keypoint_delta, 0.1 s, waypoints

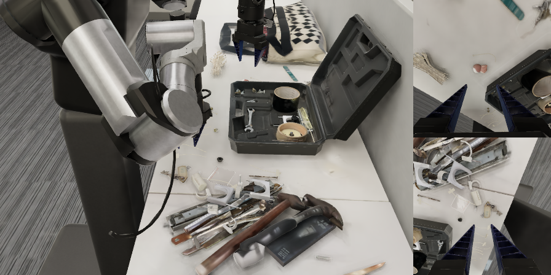R -56 577 798, 5 100 -2, -99 4 -16, 39. L 143 581 1307, 3 100 0, 70 -2 -71, 70. Camera 670, -1 57 82, 100 1 0

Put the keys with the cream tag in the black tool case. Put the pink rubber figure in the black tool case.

R490532510486502500494497509 L501527505493501505497498495
